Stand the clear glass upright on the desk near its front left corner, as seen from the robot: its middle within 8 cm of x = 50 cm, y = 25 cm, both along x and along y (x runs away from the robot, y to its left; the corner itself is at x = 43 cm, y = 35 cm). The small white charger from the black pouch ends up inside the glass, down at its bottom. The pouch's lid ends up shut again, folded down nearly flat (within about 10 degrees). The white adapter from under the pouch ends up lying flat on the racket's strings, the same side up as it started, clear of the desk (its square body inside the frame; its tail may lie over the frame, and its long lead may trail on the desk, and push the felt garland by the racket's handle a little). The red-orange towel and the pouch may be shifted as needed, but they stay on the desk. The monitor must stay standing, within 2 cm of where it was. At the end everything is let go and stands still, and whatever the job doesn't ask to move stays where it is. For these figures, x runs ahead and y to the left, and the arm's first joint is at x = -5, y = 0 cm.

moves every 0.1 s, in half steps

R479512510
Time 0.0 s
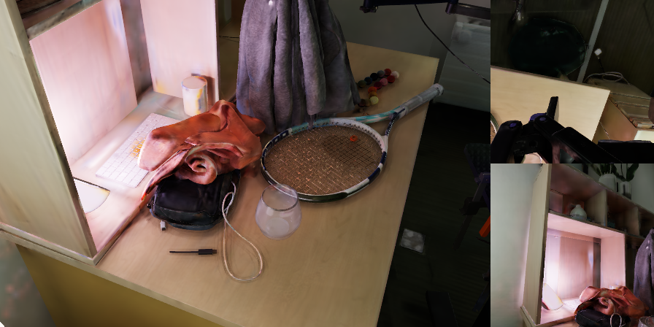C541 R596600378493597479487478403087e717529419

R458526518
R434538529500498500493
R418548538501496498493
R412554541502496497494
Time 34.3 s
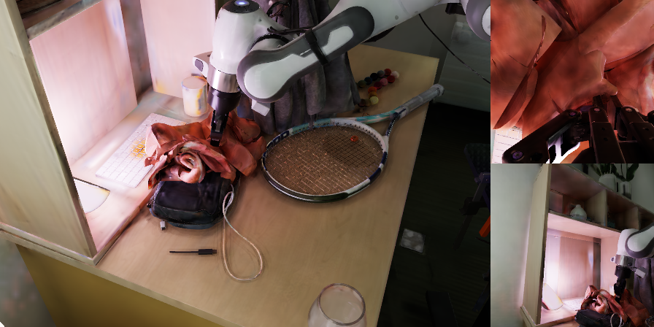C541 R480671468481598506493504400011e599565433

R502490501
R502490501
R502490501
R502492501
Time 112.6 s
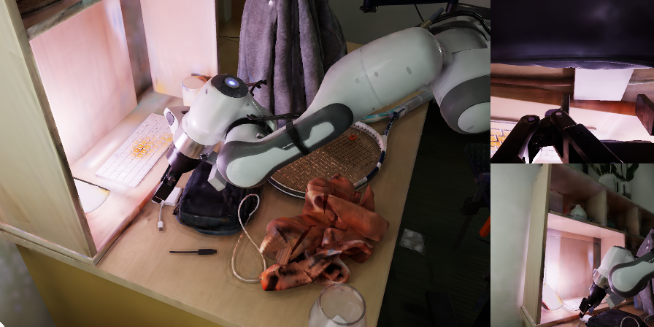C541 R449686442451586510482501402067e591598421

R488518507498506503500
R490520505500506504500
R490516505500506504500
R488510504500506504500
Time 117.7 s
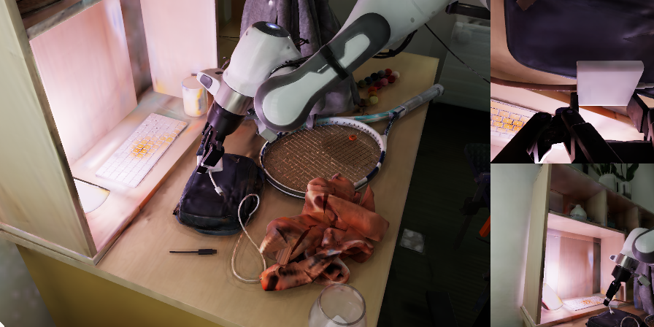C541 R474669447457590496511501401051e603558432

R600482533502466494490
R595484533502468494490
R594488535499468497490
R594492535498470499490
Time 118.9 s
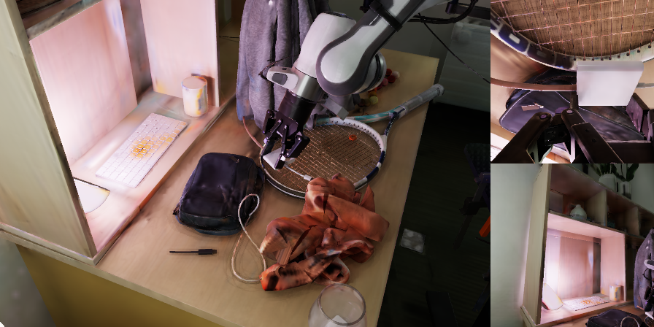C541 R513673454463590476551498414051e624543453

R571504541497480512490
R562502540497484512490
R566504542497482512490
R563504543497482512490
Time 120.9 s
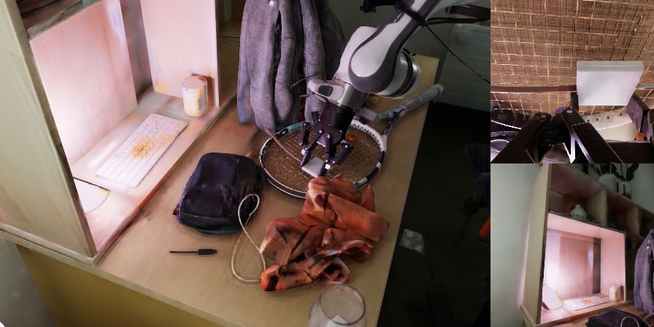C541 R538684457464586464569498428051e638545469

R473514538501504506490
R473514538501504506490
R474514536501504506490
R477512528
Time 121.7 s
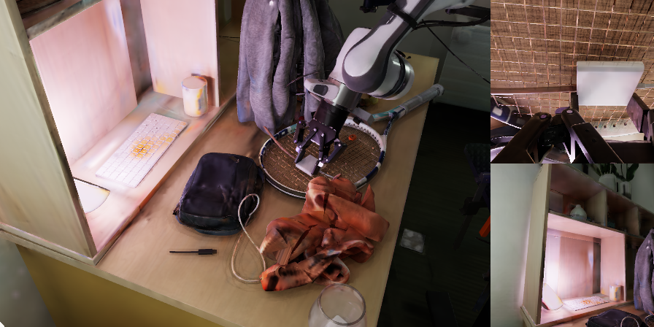C541 R535686462462585465568501427051e637549472

hold
hold
hold
hold
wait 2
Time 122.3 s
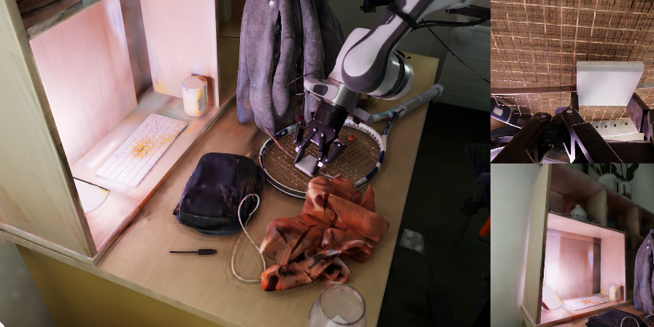C541 R535686462461585465568501427051e637549472

hold
hold
R501498498500500500519
R501498498500500500520
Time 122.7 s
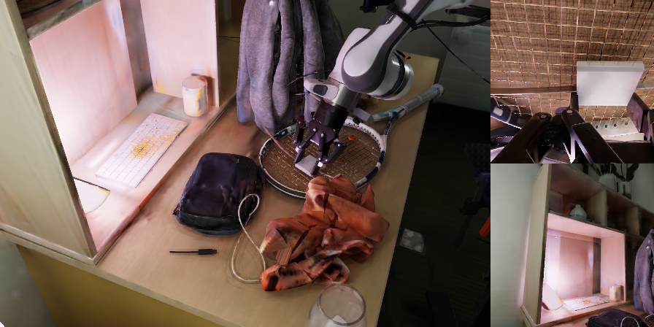C541 R535686462461585465568501427054e637549472

R501498498500500500519
R503498499500500500513
R502496501500500500505
R502496501
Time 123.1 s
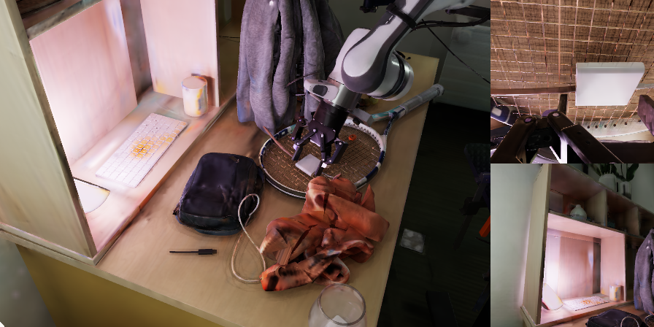C541 R535686462461585465568500427071e636549472

R502496501
R502496501
R502496501
R502496501
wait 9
R502500497
R502500497
R504500498
R504500498
R504502498
hold
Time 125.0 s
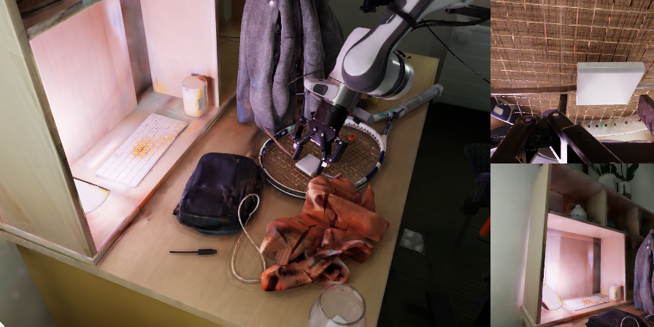C541 R535686462461585465568501427071e637548472

hold
hold
R507480504
R512460510
R515438510501500498500
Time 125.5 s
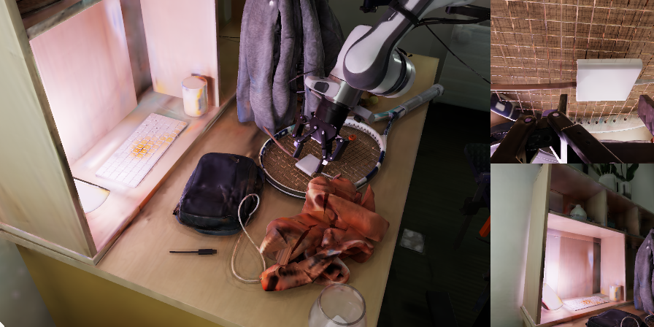C541 R535684462461585465568501426071e638548472

R519422507503500495500
R514416493511506483507
R508412477520510473507
R501412462527514465511
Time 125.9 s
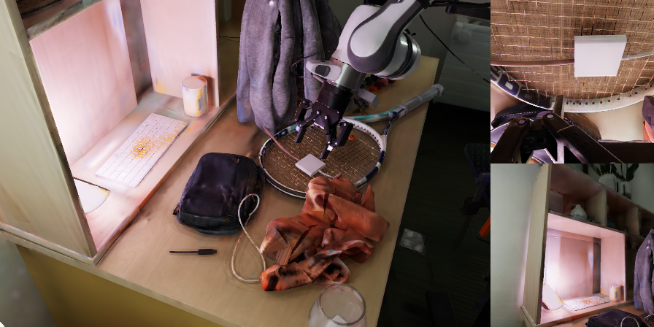C541 R536673462466588468567499425078e640538461

R496408455532516461505
R494412461533518464509
R497420472529518469500
R500448493520514480500
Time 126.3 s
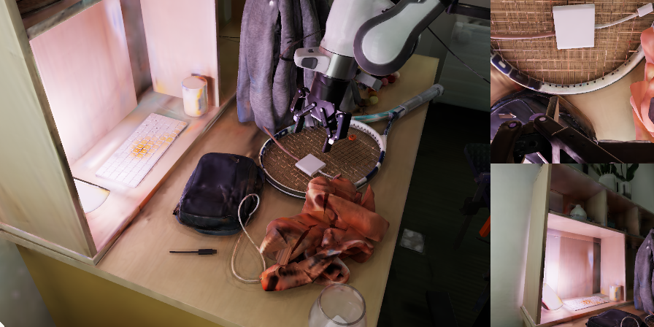C541 R535660453480597484563500422087e638528442

R500476507510510488500
R501496517505508492500
R498508518502506494500
R494510513502504494500
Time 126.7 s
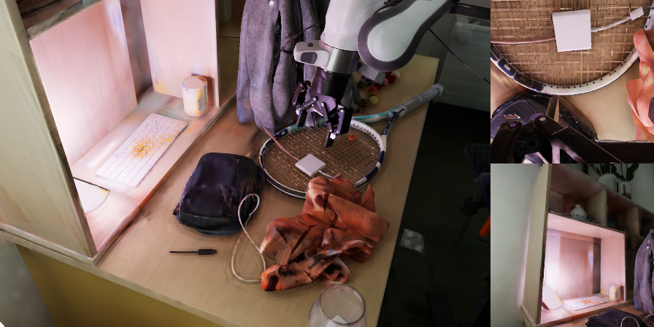C541 R536657454482598487560500420087e640526438

R491508506
R489506502
R487506501
R490504501
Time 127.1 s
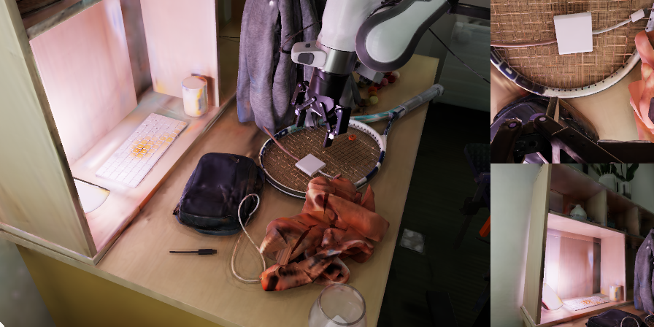C541 R536658454484598488560500420087e639527439

R494504501
hold
hold
hold
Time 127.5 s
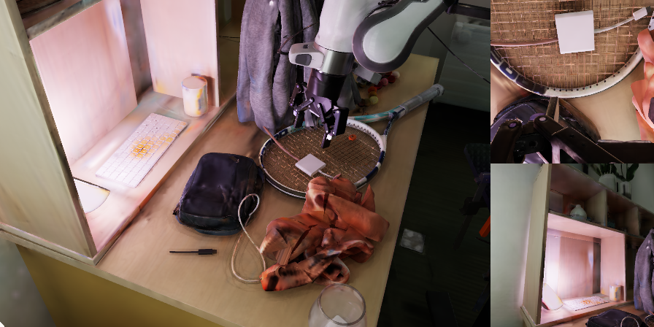C541 R535659455484598487559499420087e638527439

hold
hold
hold
hold
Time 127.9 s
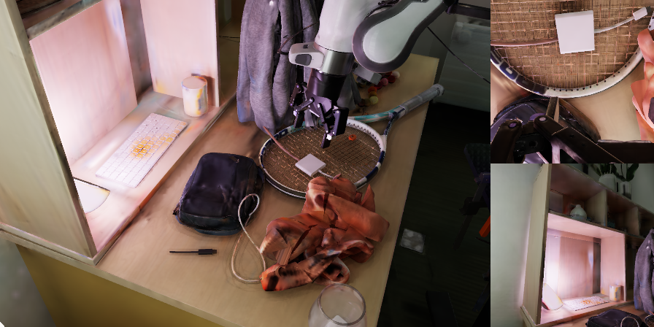C541 R535659455484598487559499420087e638527439

hold
hold
hold
hold
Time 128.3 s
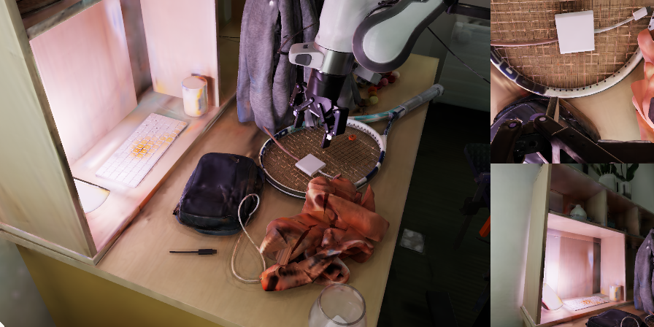C541 R535659455484598487559499420087e638527439

hold
hold
hold
hold
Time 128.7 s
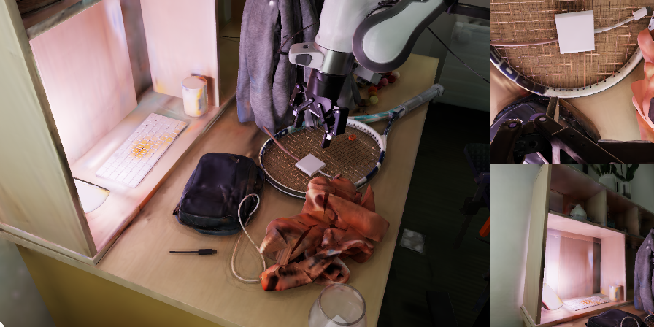C541 R535659455484598487559499420087e638527439

done
